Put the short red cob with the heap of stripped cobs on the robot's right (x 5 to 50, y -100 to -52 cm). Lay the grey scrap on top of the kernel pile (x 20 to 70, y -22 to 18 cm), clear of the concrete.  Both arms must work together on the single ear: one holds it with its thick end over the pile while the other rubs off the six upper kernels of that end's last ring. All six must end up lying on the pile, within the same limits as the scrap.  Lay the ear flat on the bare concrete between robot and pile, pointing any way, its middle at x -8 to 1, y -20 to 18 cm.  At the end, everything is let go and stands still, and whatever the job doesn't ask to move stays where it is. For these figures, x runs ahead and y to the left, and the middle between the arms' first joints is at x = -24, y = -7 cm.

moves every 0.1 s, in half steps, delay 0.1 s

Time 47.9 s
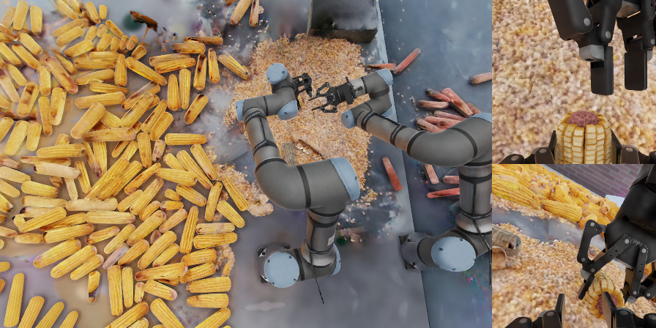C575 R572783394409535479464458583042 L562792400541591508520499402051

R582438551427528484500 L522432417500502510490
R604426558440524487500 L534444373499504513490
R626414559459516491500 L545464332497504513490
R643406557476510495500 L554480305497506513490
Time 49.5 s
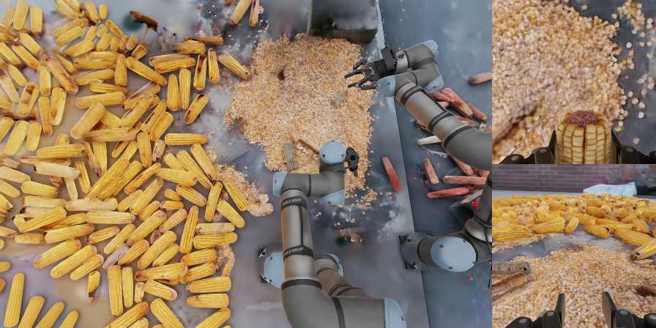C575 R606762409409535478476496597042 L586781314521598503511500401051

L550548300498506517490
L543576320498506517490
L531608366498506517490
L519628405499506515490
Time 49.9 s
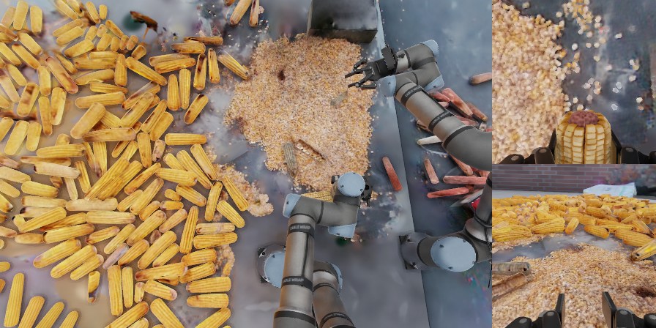C575 R606761409409535479476496597042 L593786290514599501509500400051

L511626442498504511490
L505616466500502508490
L502592481
L499574488
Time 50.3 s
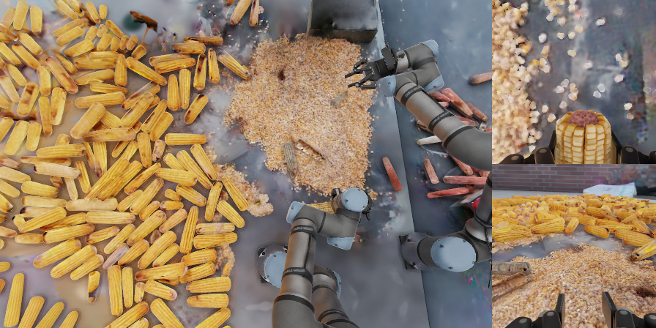C575 R606761409409535479476496597042 L595800281509600501507500400051

L498548492
L499530494
L497518497
L497510497
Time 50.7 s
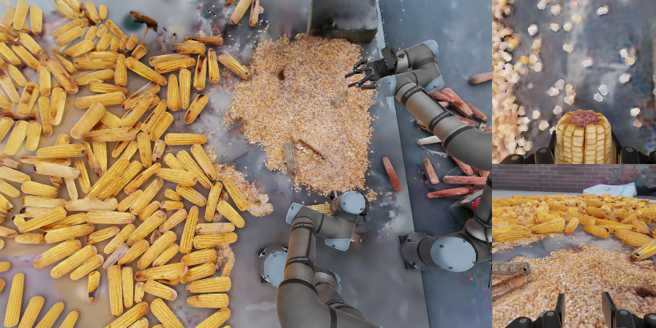C575 R606761409409535479476496597042 L595807281508600501507501400051

L497506497
L497504497
L498504498
hold
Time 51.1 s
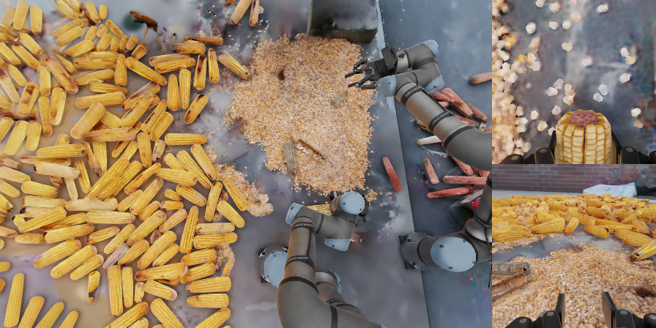C575 R606761409409535479476496597042 L595808280508600501507500400051

hold
hold
hold
L500498500500500500521
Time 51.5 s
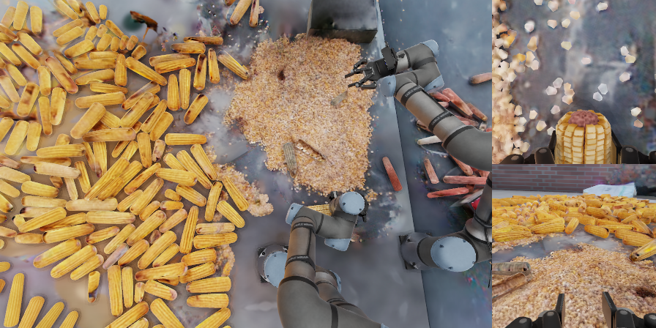C575 R606761409409535479476496597042 L595808280508600501507500400051

L502498500500500500521
L502498500500500500521
L502498500500500498521
L502498500500500498515
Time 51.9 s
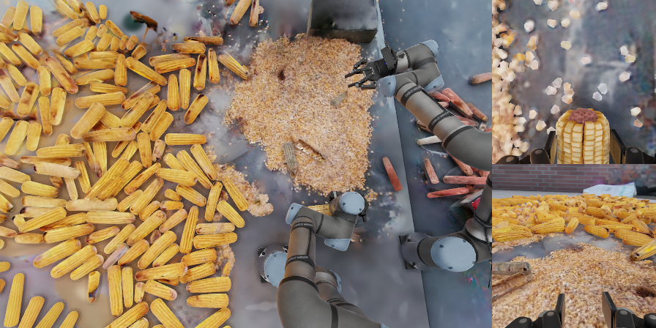C575 R606761409409535479476496597042 L595808280508600501507500400065

hold
hold
hold
hold
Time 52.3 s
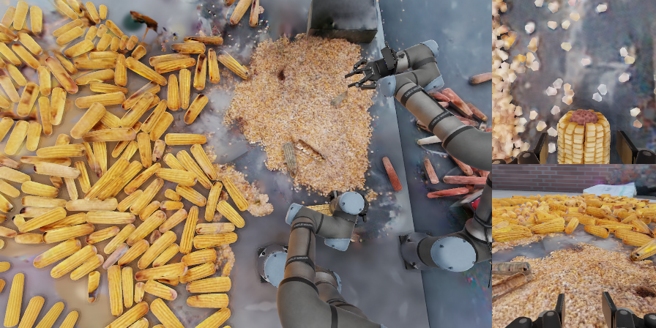C575 R606761409409535479476496597042 L595808280508600501507500400072

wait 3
L498480500
L498460500
L488424501
L478394501
L451378499
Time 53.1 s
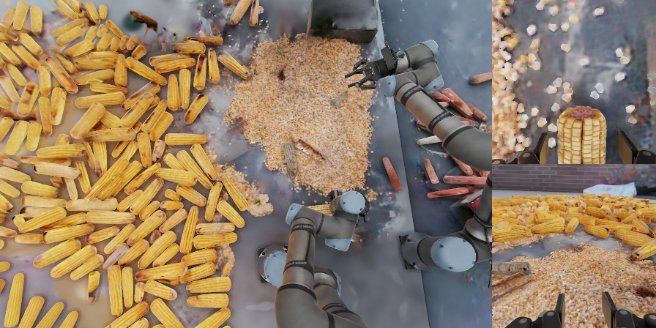C575 R606761409409535479476496597042 L594804280509600500507500400072

L425370497
L417380495
L414392493
L431414493
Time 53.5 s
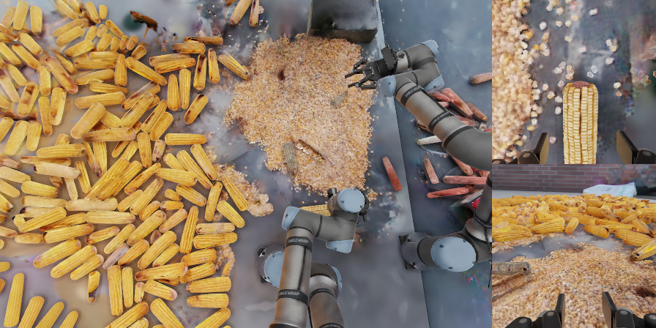C575 R606761409409535479476496597042 L586787280508600500507500400072

L445434494
L464456496
L479474499
L488484501
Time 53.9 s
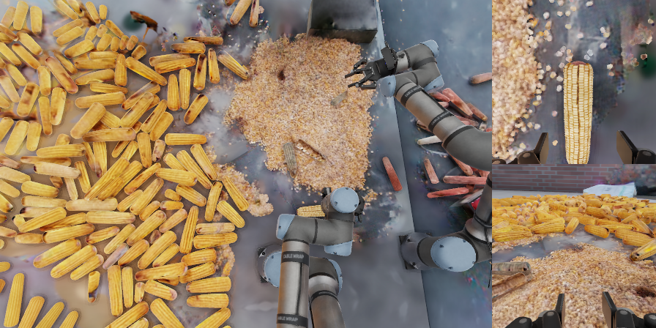C575 R606761409409535479476496597042 L580781279509600500507500400072

L494492501
L498494500
hold
hold
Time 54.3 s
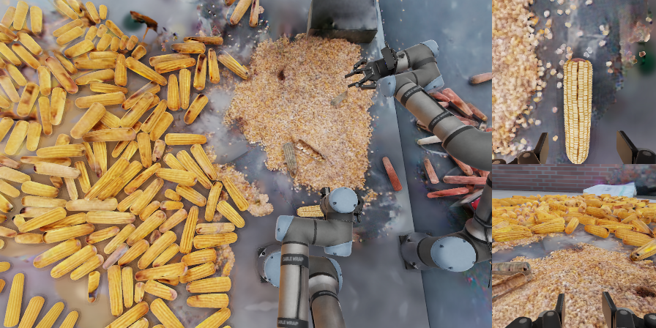C575 R606761409409535479476496597042 L579779279509600500507500400072

hold
hold
hold
hold
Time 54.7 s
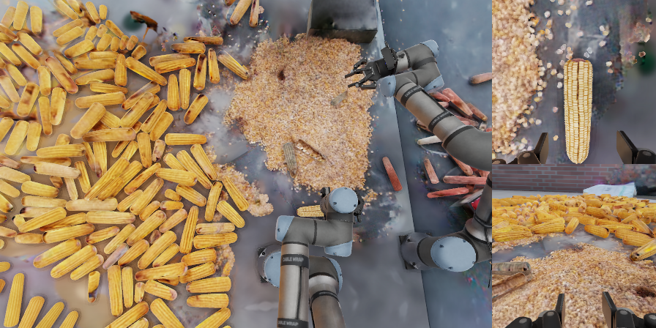C575 R606761409409535479476496597042 L579779279509600501507500400072

hold
hold
hold
hold
